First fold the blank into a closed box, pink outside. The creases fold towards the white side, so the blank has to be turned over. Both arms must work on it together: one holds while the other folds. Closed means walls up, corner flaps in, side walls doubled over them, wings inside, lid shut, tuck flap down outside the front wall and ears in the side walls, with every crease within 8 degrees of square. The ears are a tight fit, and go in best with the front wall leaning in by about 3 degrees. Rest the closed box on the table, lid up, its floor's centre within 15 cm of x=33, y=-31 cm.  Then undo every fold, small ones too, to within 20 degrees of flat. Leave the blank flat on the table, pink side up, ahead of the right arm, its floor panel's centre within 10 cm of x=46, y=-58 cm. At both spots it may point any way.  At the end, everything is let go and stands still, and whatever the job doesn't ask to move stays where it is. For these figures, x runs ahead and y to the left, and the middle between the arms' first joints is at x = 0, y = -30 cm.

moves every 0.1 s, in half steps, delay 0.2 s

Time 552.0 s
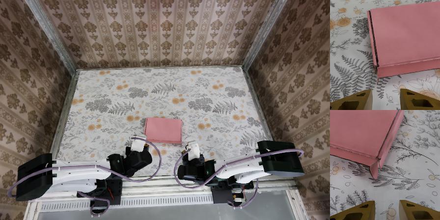C560 R529727321473558577595500533019 L472718328520563575597499474020

R478502513493446492493 L528500503475560516500
R473502512495440494500 L536490505477562510500
R466496509497436498500 L539486505478564509500
R463492509497434500500 L539488502478566509500
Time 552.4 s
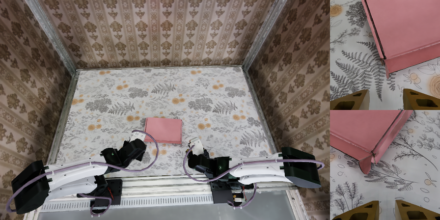C560 R533728323465564569588498547011 L471720330526574563591503459026

R460488507498432503500 L536494502477566510500
R458486509499432504500 L533496500477566510500
R458482506501430506500 L532496501477566508500
R458480509501428508500 L530494500477566508500
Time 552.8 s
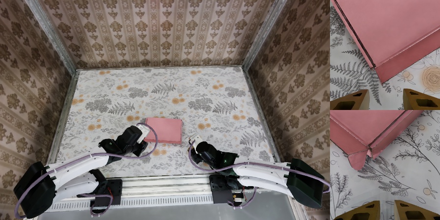C560 R535732326455572553575499566010 L473719332535583543577500436026

R454470508506442512495 L530494500475564506500
R447458510511456516495 L528494499476564505500
R447450510517468518494 L524496498476562505500
R451450518517478518500 L520498497474562505500
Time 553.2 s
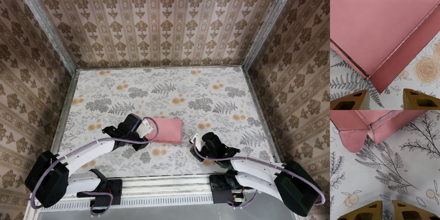C560 R537735325448577537560503580001 L476719334539589523559495419026

R459452521517484518500 L516498495474562505500
R460452523515486516500 L515498494472560504500
R468458523514490515500 L512498491471560505505
R477470518512494511500 L510500490471558505505
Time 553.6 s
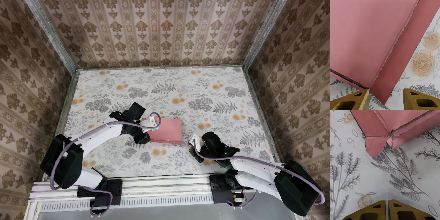C560 R534733325443574535554503584000 L479718337538592503537488408026

R489486512507498508500 L508500489468558506500
R497494508 L504502485465556506500
R501500506 L502502484465556506500
R503502502 L498502483464554508500
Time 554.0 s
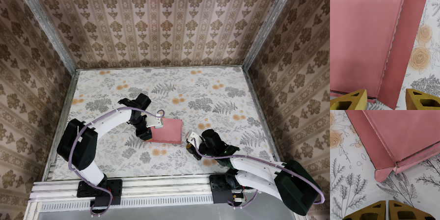C560 R530729327438570536551501586000 L482718340533594488516481403030

R504504501 L492512477469540504500
R503504500 L491520473474526501500
R503504500 L487526468477514500500
R504504498 L492520474481508498500
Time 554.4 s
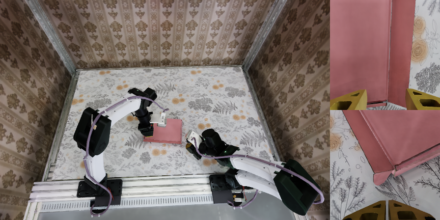C560 R530729328437569536551501586000 L483718341524593472495473404030

R504504498 L494526475481506498500
R503504500 L494530475481504498500
R503504500 L494536475481504498500
R503504500 L494538478483502500500
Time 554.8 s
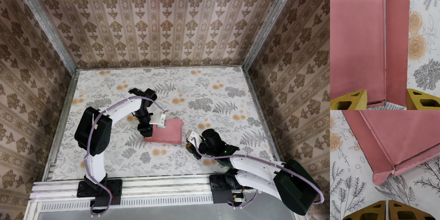C560 R530729328437569536551501586000 L483719341523593471492472404030

R503504500 L498536483484502498500
R503504500 L500530487485502496500
R502504497 L501524488488502496500
R502504497 L500522487488502496500
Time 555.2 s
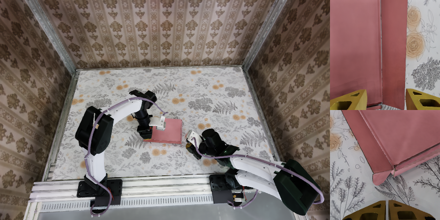C560 R530729328437569536551501586000 L482722339522593469493470405030

R501502498 L500520487488502496500
R501502498 L498518486485502496500
L499518484485502496500
L498516486487502498500
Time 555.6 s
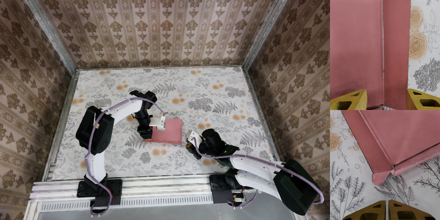C560 R530729328438569536551501586000 L482722339522592469492470405030

L498508489491500498500
L498502493
L499498494
L498498496
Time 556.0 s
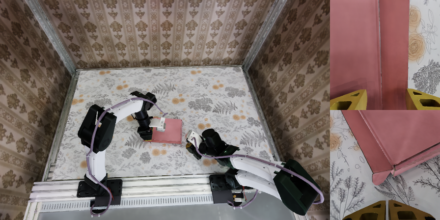C560 R530729328438569536551501586000 L482725338523591465491466406030

L498500496
L497500498
L497500498
hold
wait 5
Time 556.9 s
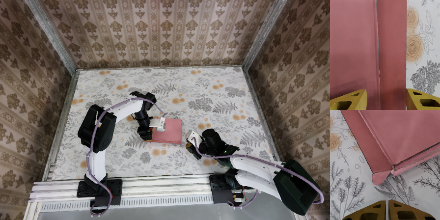C560 R530729328438569536552501586000 L482725338523590464491465407030

hold
L500504503
L500510507
L500510507
L500508507
L502506507
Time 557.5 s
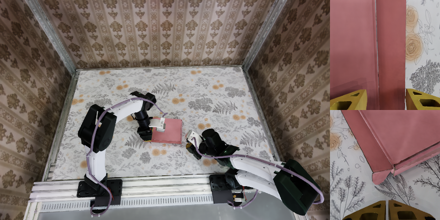C560 R530729328438569536552502586000 L482725338523590463492464407030

L502506507504502498500
L502508507507502498500
L504510505507502498500
L502510507510502497500
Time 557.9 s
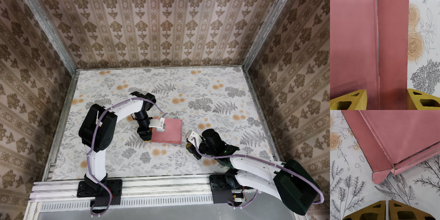C560 R530729328438569536552502586000 L482726338523590463492463407030

L504506511515502496500
L504504511518502496500
L506504512521502496500
L503504512521500498500
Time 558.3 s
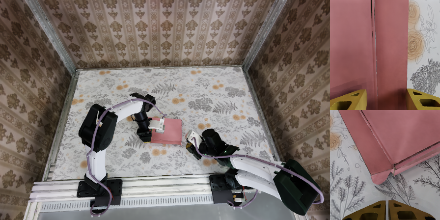C560 R530729328438569536552502586000 L481727337523590463492464407030

L502506514521500498500
L502506514523500500500
L502506514524500501500
L500506513523500502500
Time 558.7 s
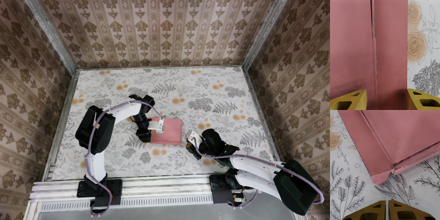C560 R530729328438569536552502586000 L481727337525591467491468406030

L500506513525500504500
L500506513525498504500
L500506513525498504500
L500506513524498505500
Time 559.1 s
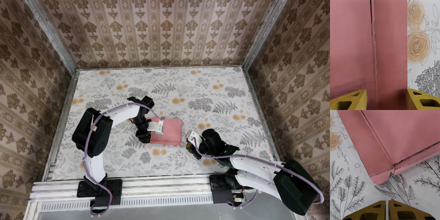C560 R530729328438569536552502586000 L481728337527593473490475404030

L500506513522498504500
L500506513519498504500
L500504513516498505500
L500504513514498505500
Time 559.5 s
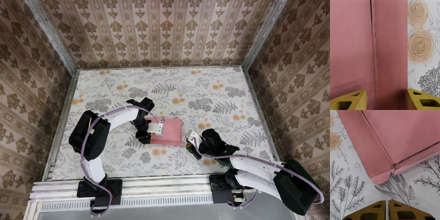C560 R530729328438569536552502586000 L481728337527594477490479403030

L500504513514498505500
L500504513512498504500
L500504513512498504500
L502504511512498504500
L500504513512498504500
L500504513512498504500
L500504513512498504500
L500504513512498504500
L500504513512498504500
L500504513514498505500
L500504513514498505500
L500504513512498504500
L500504513512498504500
L500504513512498504500
L500504513512498504500
L500504513518498503500
L500506513520498503500
L500506513523498502500
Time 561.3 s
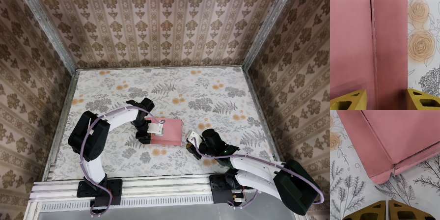C560 R530729328438569536552502586000 L481728337527594479490481402030

L502506511525498504500
L502506511525498504505
L500506510525498504505
L500506513525496504500
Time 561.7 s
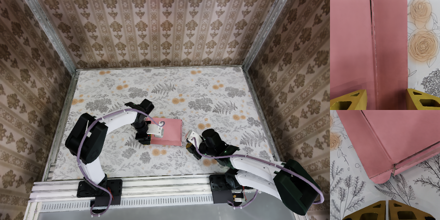C560 R530729328438569536552502586000 L481728336527595484489486402031

L501506516525496504500
L501506516520496503500
L501506516516496502500
L502504514513496502500
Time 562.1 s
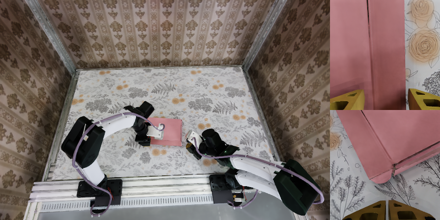C560 R530729328438569536552502586000 L481728336527596490489493401035

L502504514513496502500
L500504513512496504500
L500504513512496504500
L500504513512496504500
L500504513513496502500
L500504513513496502500
L500504513512496504500
L502504514512496504500
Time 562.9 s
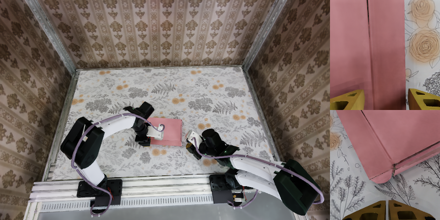C560 R530729328438569536552502586000 L481728336528596491489494401035

L502504514512496504500
L502504514512496504500
L502504514512496504500
L502504514510496503500
L502500514510496503500
L502494514510496503500
L502490514512496504500
L502486514512496504500
L502486514510496503500
L502486514510496503500
L502488514510496503500
L501488516510496503500
L501488516510496503500
L502486514510496503500
L501488516510496503500
L499488514512496504500
L499488514512496504500
L501488516510496503500
L503484520513494502500
L505480524516492505500
L507478528519492504500
L509474532522490504500
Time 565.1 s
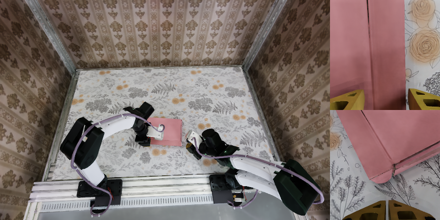C560 R530729328438569536552502586000 L481728336527596492489494401035

L509474532520492503500
L509474532519492502500
L509474532517492500500
L509474532518494499500
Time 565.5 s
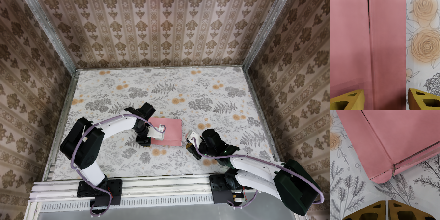C560 R530729328438569536552502586000 L481728336525597493490495401035

L510474530518494499500
L510474530517494498500
L511474528515496496500
L514474521512498494500
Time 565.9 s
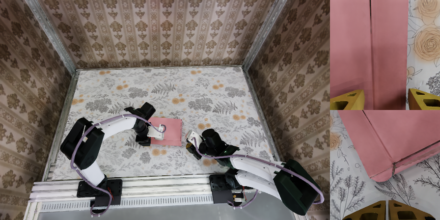C560 R530729328438569536552502586000 L480728337522597496492498400035

L515480514509500494500
L511490506505500494500
L507498500
L504500501
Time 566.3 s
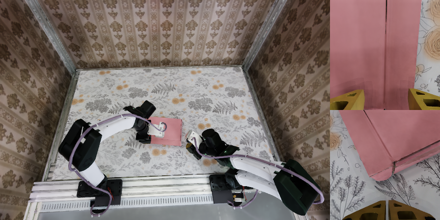C560 R530729328438569536552502586000 L481725340523597501493502400035

hold
hold
hold
hold
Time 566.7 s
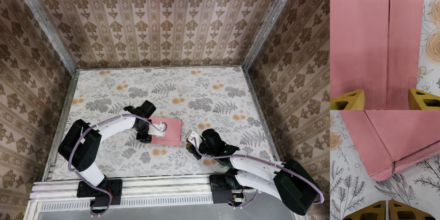C560 R530729328438569536552502586000 L481725340524597502493504400035

L501502496
L500502497
L498502496
L498502496
L498502496
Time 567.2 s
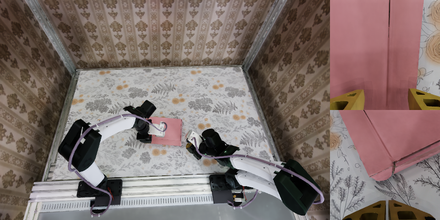C560 R530729328438569536552502586000 L482725340525597502493504400035

L497504498
L497504498
L497504498
L498504496
L498504496
L498502499
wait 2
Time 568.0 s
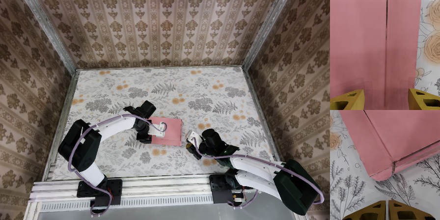C560 R530729328438569536552502586000 L482725340525597501493503400035

L500502500
L501504498499502502500
L500506497
L498510496496502502500
L498512496494502501500
L499514494494504501500
L499516492494504501500
L499520492493504502500
L497522490493504502500
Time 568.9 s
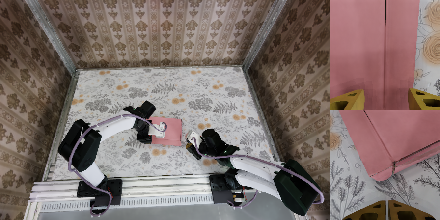C560 R530729328438569536552502586000 L482725339526597500493502400035

L499522492492506501500
L498522493493504502500
L498520493493504502500
L496522495496504505500
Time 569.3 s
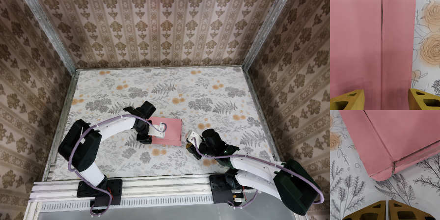C560 R530729328438569536552502586000 L482726339527596499492501400035

L495522494498504503500
L494522495500502503500
L495520496502502504500
L499514502506502502500
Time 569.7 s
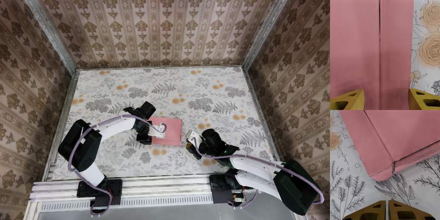C560 R530729328438569536552502586000 L482727338527596499491501400035

L499508504509500502500
L498506506508500503500
L498502506508500503500
L498500506506500505500
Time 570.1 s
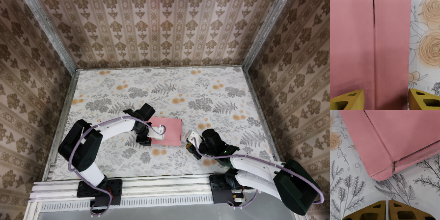C560 R530729328438569536552502586000 L482729337527596499491502400035

L498500506506500505500
L498500506506500502500
L498500506
L498500506
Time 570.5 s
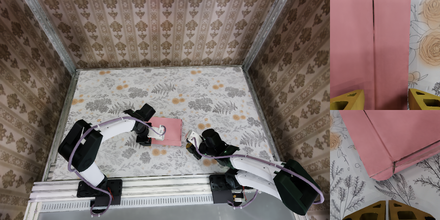C560 R530729328438569536552502586000 L482729337526597500491503400035

L498500506
L499500504
hold
hold
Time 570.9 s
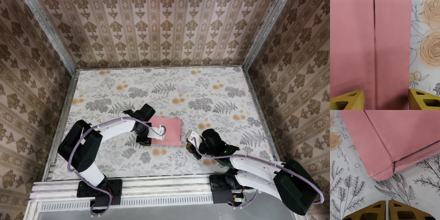C560 R530729328438569536552502586000 L482729338527596501491504401035

hold
L499500502503500502500
L499500502504500501500
L497500500507500500500
